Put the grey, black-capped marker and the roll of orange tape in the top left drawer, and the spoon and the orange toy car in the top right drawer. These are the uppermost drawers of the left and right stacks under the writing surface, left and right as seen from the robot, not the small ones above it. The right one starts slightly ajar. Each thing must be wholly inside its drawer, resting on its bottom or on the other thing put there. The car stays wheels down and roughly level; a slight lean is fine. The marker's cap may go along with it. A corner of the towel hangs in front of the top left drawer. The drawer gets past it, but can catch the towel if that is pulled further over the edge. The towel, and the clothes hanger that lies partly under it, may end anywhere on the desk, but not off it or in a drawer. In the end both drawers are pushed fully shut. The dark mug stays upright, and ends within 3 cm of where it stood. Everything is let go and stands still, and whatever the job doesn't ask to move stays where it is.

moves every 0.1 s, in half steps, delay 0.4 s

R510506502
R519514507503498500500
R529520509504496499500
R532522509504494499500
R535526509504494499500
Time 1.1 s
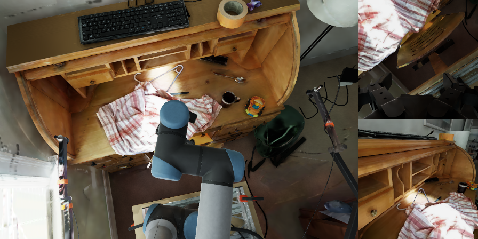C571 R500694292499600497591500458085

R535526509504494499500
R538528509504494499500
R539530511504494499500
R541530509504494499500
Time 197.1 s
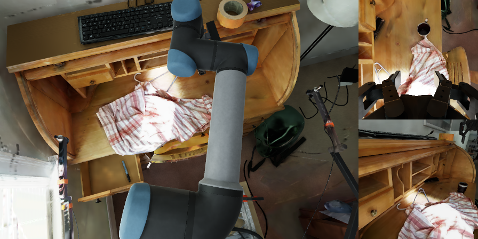C571 R525670363522597508524503403056

R533476534502486496500
R532476533502486496500
R532478533502486496500
R533478534502486496500
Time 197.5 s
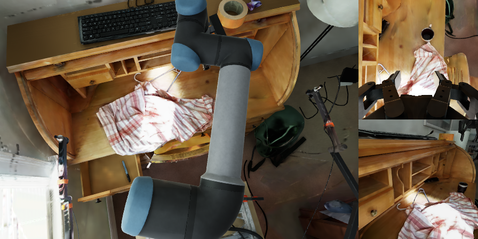C571 R528667367523597510529503404056

R533480534502486496500
R533480537502486496500
R533480537502486496500
R533480537502484496500
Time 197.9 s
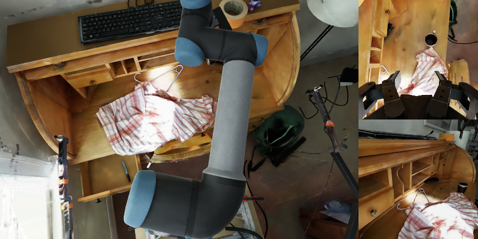C571 R532664371524596512535503406056

R533478537502484496500
R533480537502484496500
R533480537503486495500
R533482537503486495500
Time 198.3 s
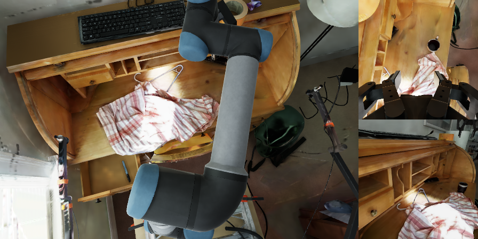C571 R535662375524596514541503409056

R533482537503486495500
R533482537503484495500
R535482539502484496500
R535484539502484496500
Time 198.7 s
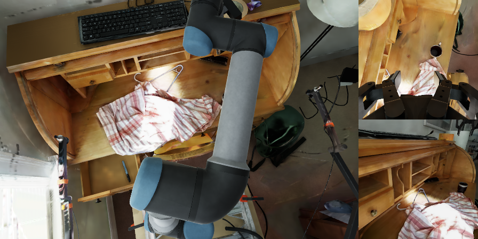C571 R539659379525595516547503412056

R535484539502484496500
R533484537502484496500
R533484537503484495500
R535486539504484496500
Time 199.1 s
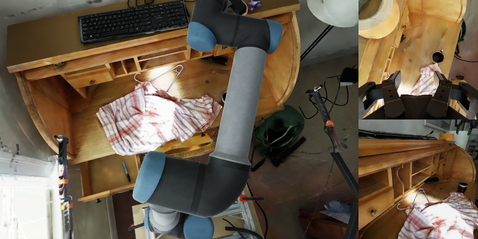C571 R543657383526595519552502415056

R533486540504484496500
R533486540504484496500
R533486540504484496500
R533486540503484495500
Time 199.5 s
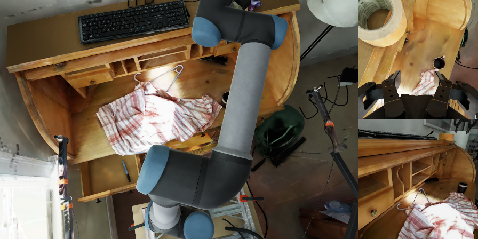C571 R546656387526594520557502418056

R533488540503484495500
R533488540502484496500
R528490531503488497500
R528490531503488497500
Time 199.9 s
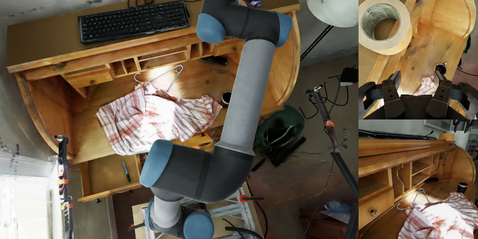C571 R550654392527593524563502422056

R528490531503488497500
R531490534503486497500
R530490537502486496500
R530490537502486496500
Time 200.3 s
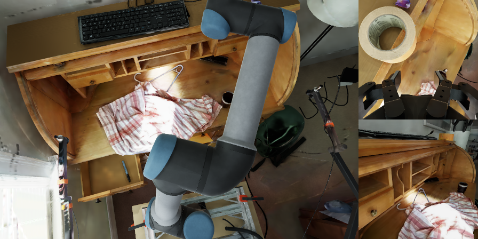C571 R553653396527593526568502426056

R529490536502486496500
R528490531502488496500
R525492528503488497500
R523492525503490497500
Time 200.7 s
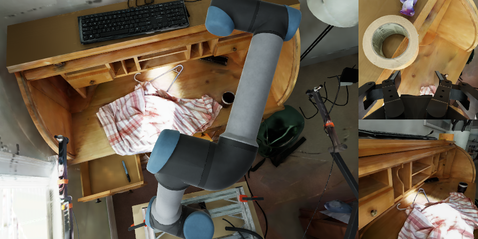C571 R557651400526592529572501430056

R521494524503490497500
R519494521503492497500
R517496519501492499500
R516496518501492499500
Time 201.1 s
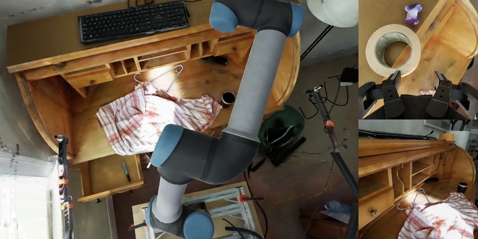C571 R560650404526591531575501434056

R515496516501494499500
R513496515501494499500
R513498515
R513498512
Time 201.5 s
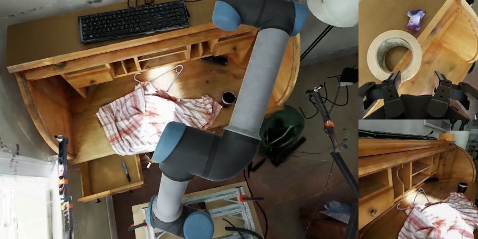C571 R562649406526591533578501437056

R512498511501496499500
R511498509
R511498509
R509498510501496499500
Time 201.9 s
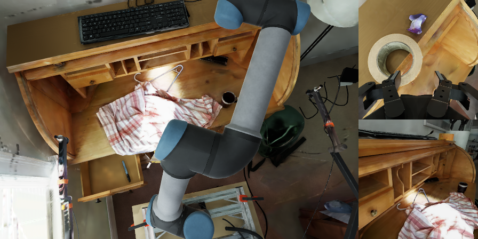C571 R563649408525591534579501439056

R508498509
R508498509
R508498509500496500500
R508498509
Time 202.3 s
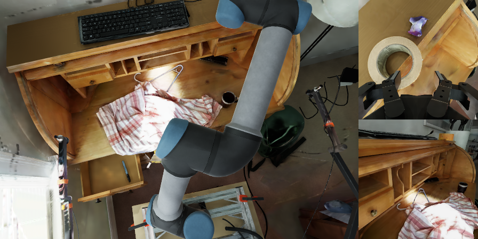C571 R564648409525590535580500440056

R509500508
R509500508499496499500
R509500508
R509500508
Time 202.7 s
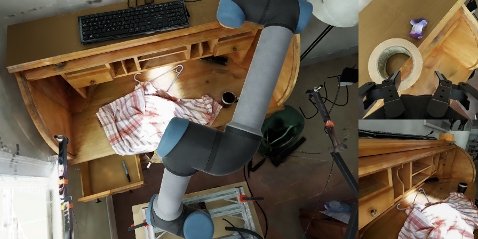C571 R564648410525590535581500441056

R508500506
R507500505
R505500503
R504502502
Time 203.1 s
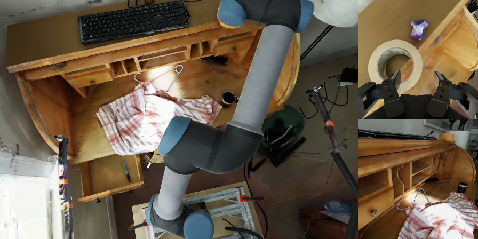C571 R565648411525590535582500442056

hold
hold
hold
hold
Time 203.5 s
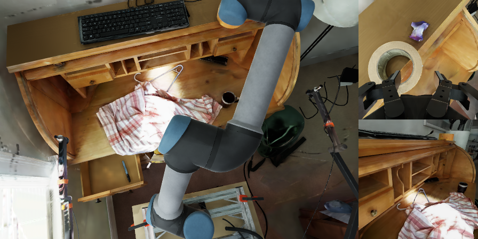C571 R566648411525590535582500443056

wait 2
R502510506
R505520509
R508530515
R510538518
R510540518
R510542518
R510544518
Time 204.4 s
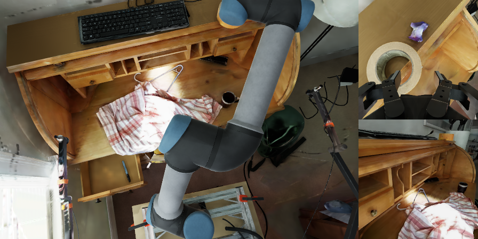C571 R566649412525590535582500443056

R510544518
R509542516
R509540516
R506534513
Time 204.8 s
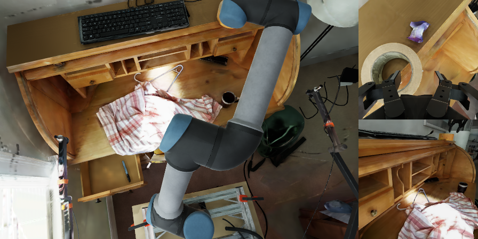C571 R567652414525590535582499443056

R506530510
R505524509
R504520507
R502514506
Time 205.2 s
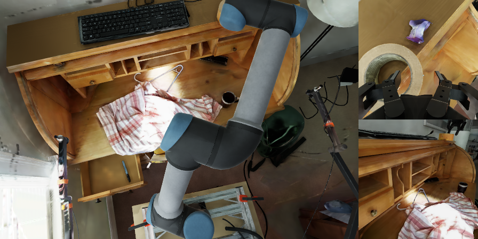C571 R569657416525590535582499443056

R501510504
R500506503501500501460
R499504501501500501460
R499502501500500500460
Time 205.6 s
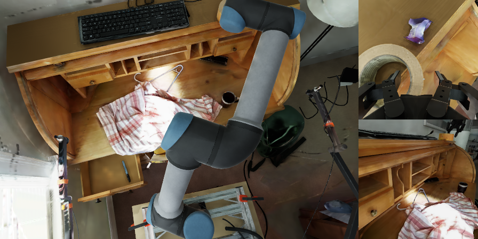C571 R570661417525590535582499443056

hold
R499498499500500500460
R499498499500500500465
R499498499500500500477
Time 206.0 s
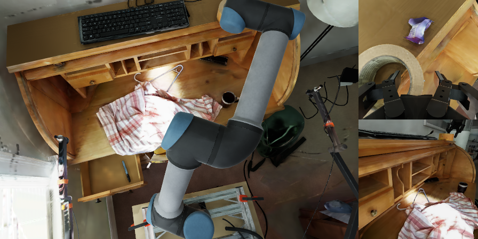C571 R570662418525590536582500443056

R499498499500500500476
R499498499500500500476
hold
hold
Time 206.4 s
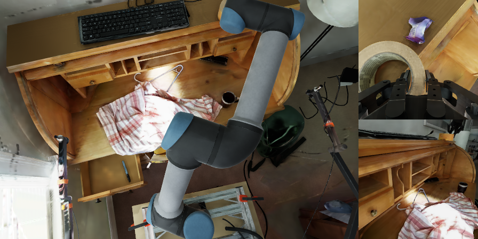C571 R570662418525590536582500443024

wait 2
R499490499
R497482497
R496472496
R495462494
R495454494
R495454494
R496466496
R497478500
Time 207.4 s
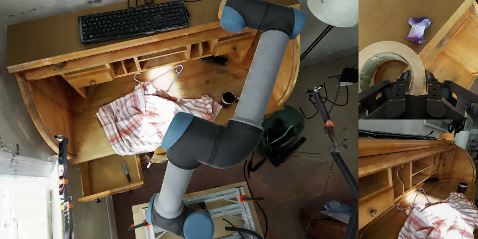C571 R570660417525590535582500443024

R499490501
R498496504
R498500504
R500502506
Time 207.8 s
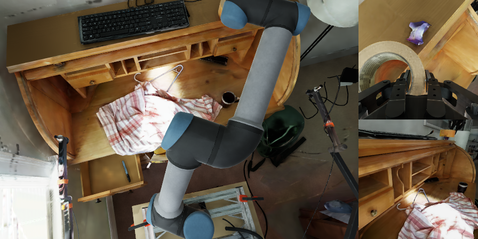C571 R569655416525590535582500443024

R500502506
R501502504
hold
hold
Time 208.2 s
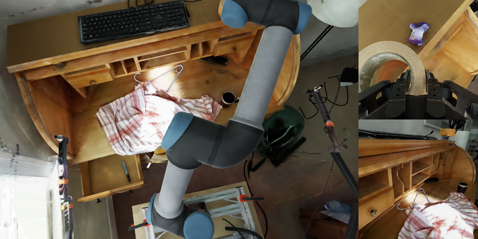C571 R569654415525590535582500443024

hold
hold
R494500490501498499490
R487502479
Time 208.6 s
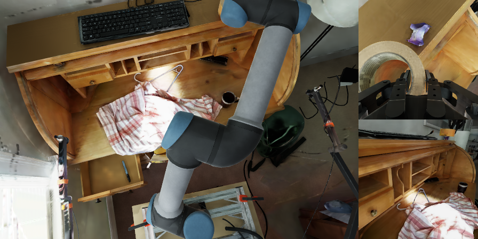C571 R569654416525590535582500443024

R479502470503496500490
R474500462
R476498467
R475498466503496500490
R474498464503494500490
R472498463503494500490
R471498459503494500490
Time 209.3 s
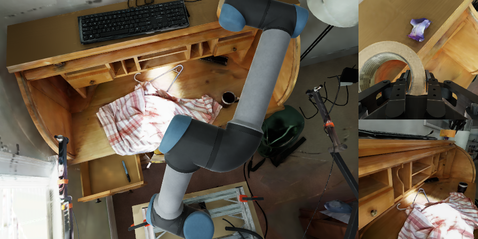C571 R567656414525590536583500444024

R470498457503494500490
R469498456503494500490
R469498456503494500490
R469498456503494500490
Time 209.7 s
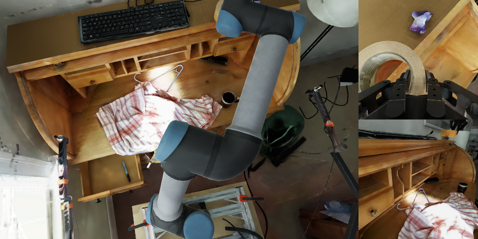C571 R564657410524590537584500445024

R474496464
R474496464
R472496463503496500490
R471498462504494502490
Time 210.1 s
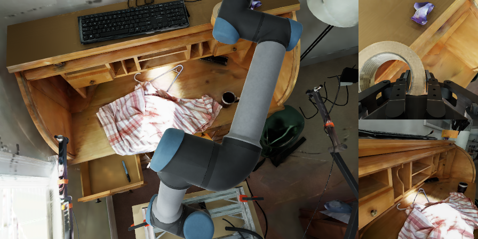C571 R561657405523590538585501447024

R468498459504494502490
R470500457504494502490
R469500456503494500490
R469500456503494500490
